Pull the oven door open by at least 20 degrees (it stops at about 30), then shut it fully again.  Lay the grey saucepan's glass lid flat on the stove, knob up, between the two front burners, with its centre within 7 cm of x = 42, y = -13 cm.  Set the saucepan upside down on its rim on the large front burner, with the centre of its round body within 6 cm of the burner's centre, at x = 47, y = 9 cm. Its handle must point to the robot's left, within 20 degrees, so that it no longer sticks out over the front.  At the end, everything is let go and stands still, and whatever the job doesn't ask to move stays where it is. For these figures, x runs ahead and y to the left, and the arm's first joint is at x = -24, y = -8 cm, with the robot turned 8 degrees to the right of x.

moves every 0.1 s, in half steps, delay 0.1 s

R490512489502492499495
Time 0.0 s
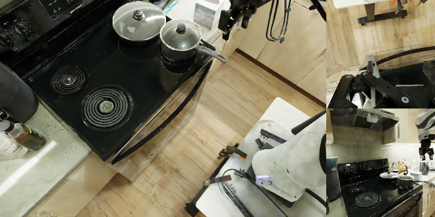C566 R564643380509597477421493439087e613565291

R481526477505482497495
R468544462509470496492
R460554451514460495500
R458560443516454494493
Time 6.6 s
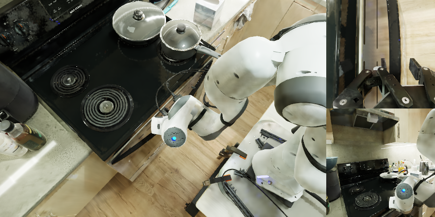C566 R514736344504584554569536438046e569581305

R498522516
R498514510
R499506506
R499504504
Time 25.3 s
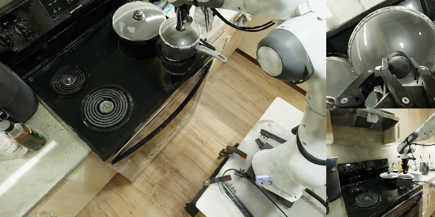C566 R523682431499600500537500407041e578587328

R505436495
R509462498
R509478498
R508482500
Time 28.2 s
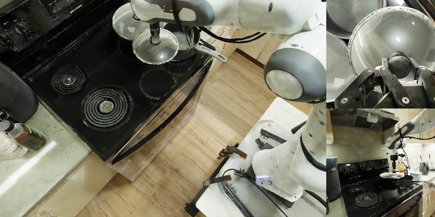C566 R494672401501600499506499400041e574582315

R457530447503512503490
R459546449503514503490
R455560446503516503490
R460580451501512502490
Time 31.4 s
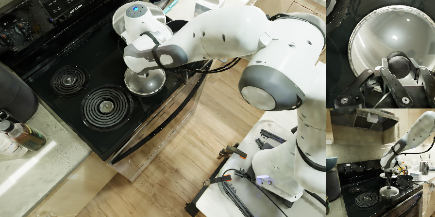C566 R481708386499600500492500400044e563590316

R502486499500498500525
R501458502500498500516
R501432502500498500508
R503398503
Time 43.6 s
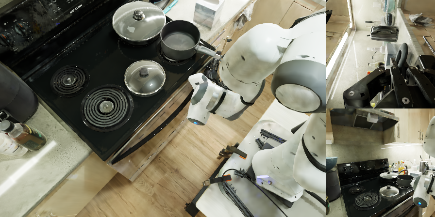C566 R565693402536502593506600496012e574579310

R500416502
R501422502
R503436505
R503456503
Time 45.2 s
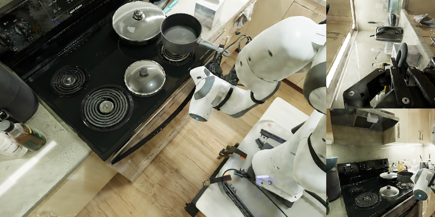C566 R565682402536502593505600495012e583573305

R498504501
R495484497497496495490
R490464491494494490490
R482430481488488483490
R476402472485484478490
R468372460480476473490
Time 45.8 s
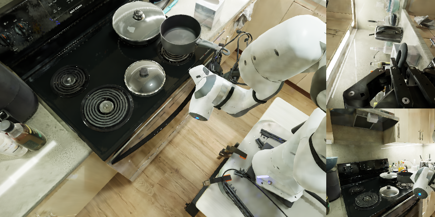C566 R564678402535504594512599492012e587571302

R463354448477472468490
R457346438478470464490
R453346431478468462490
R450354426479468460490
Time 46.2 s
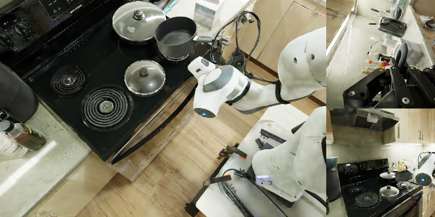C566 R558660398526510596529594482012e607566290

R448366424479470458490
R442378423482470457490
R438386424482470455490
R429398426484470455490
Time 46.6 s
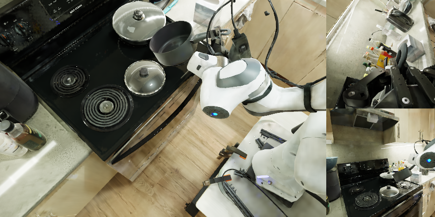C566 R551643390516516597548585478012e627566279

R425404427484470453490
R416410431486470454490
R409412433489470452490
R406422437490470455490
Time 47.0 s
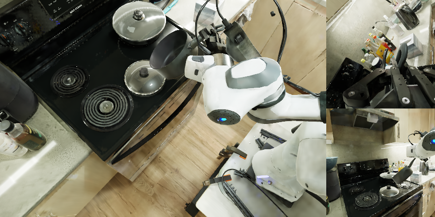C566 R541629378506522597572567480012e640570273

R406432439492472455490
R419448452494478464490
R417456452494478464490
R413458451495478462490
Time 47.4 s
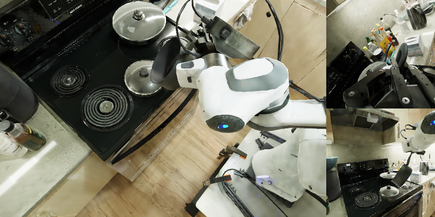C566 R531621370499525597585551488012e642571273

R420466456496482466490
R412468454498482465490
R405472451499480461490
R414476457501484463490
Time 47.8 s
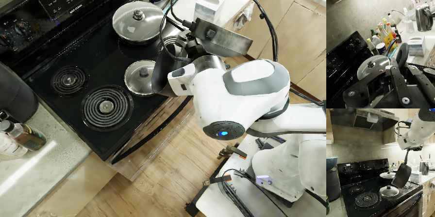C566 R522616363493528596593537496012e641570274

R408480454501482461490
R405482451501482459490
R414486457502484464490
R408490454503484462490
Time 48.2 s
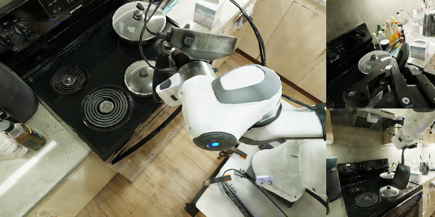C566 R513614357489529595598521505012e636569276

R401494450504482458490
R410496456503484462490
R404500453505484460490
R401504450506482458490
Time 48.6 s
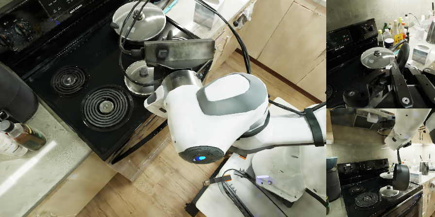C566 R503613350485529594599505514012e630567278

R410506454507484463490
R407512451507484461490
R403516450510482459490
R410514454509484461490
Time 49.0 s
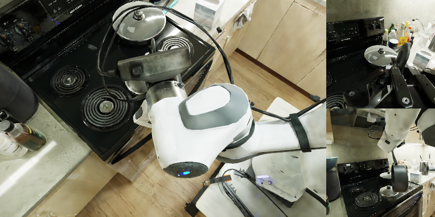C566 R495614345482529594597491522012e623566279

R404518453512484460490
R400522452514482458490
R405520457513482462490
R401526456516482461490
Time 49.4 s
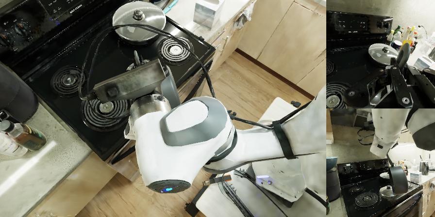C566 R484618337478529593591473530011e613565280

R400530456518480459490
R407528459517482463490
R403536457519480461490
R402540454520480459490
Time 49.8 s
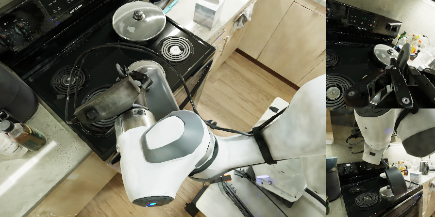C566 R474622332474527593583458536011e604565281

R407540457521482462490
R405546457521482462490
R403550457523480462490
R409550458523482462490
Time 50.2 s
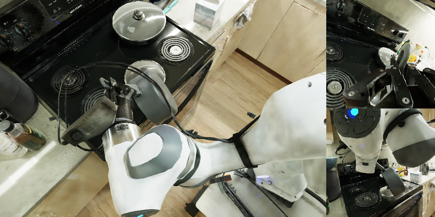C566 R464628326469525592573444539011e594567282

R409556458523482462490
R409560458525482463490
R411558458525482463490
R411564458527482463490
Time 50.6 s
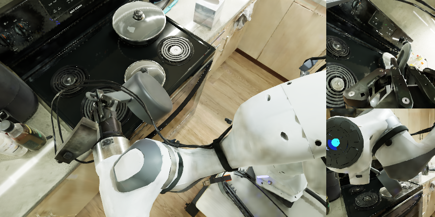C566 R454635321464522591561431540011e584570282

R411568458527480463490
R415570461527482463490
R417574462529482464490
R417578462531482466490
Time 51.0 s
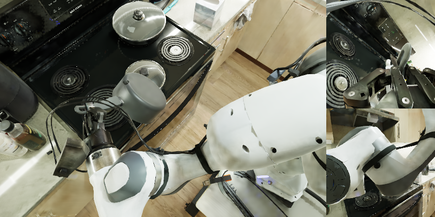C566 R445644317459518589547420538012e574575282

R419580462531482466490
R420586463531482466490
R422588465533482467490
R423588467533482467490
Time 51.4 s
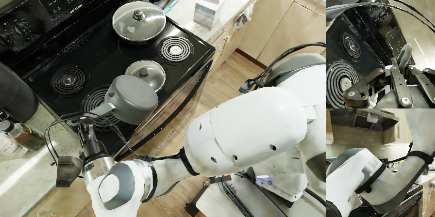C566 R436655312453514587534412533012e564581282

R440566475527486473490
R442568476529488474490
R442572476531486474490
R437582473536484471490
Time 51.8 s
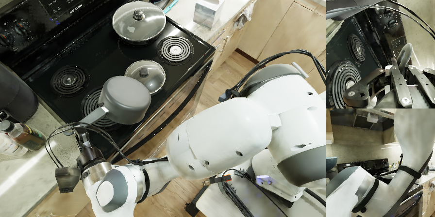C566 R429665310448511585523406527012e557587282

R446572475530486476490
R448578477530488476490
R446582477532486477490
R442590474535484475490
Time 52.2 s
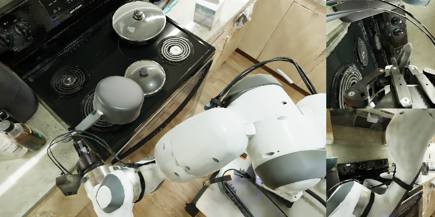C566 R423674308443508582514403519012e550594281

R452576478532488479490
R454584479532488479490
R452588478534486477490
R452588476536484478490
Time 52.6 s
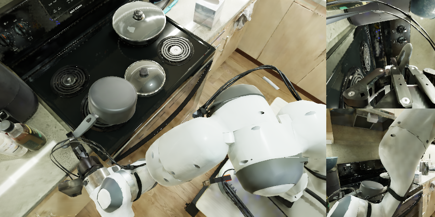C566 R418684306438504579506401510012e544602280

R458582478532486479490
R461576481529488482490
R465566481526490484490
R469558482526490486490
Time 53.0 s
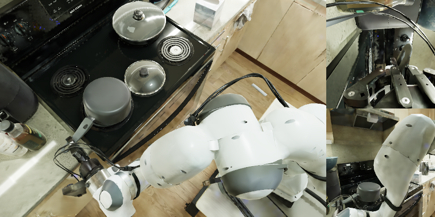C566 R414694305434500575501400501012e540610278

R473552483524492485490
R477548482522492487490
R479544483522494487490
R479540483519494488490
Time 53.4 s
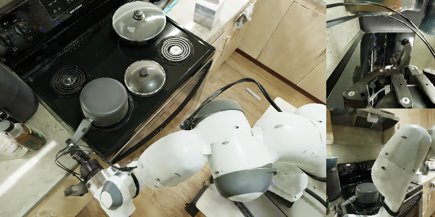C566 R411699304432498573498400496012e538614278

R481540483519494488490
R483540484519492488490
R485538486519494488490
R487532487517494488490
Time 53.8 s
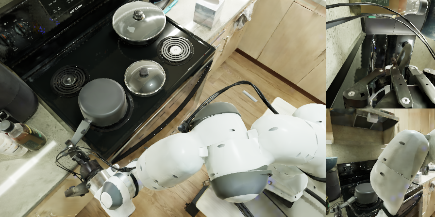C566 R410701304431497573497400494012e537617277

R489528485517496490490
R489524485515496489490
R489522485515496489490
R491522486514496491490
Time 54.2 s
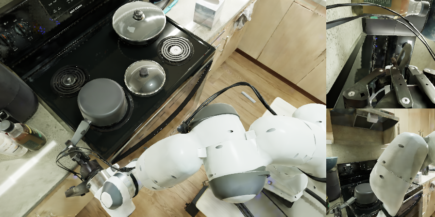C566 R410702304431497572496400492012e536619277

R493522488512496493490
R496518491507496496490
R497508497
hold
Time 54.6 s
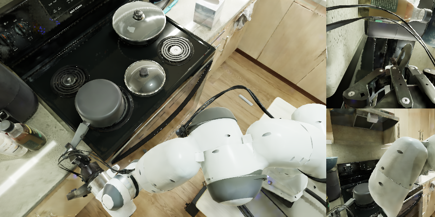C566 R409705302429496571493401487012e536621276

R499494504
R501494502
R504498501
R504498501
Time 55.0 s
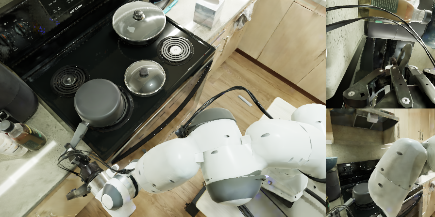C566 R408705302429495570493401486012e535622276

R504500501
R504508501
R504516501
R504526501
R504534501
R502540500
R500540500
R496536499
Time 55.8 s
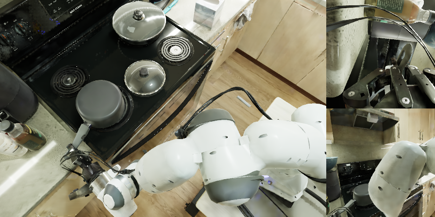C566 R409709302429496570491401486012e535623276

R496532499
R494526499
R496520499
R496516499
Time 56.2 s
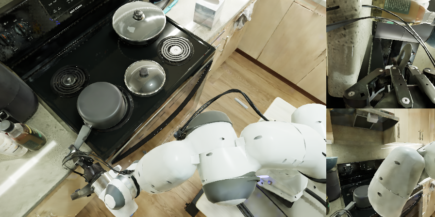C566 R409713302429497570490402485012e534626275

R498516500
R499516498
R500514498
R500514498497502503514
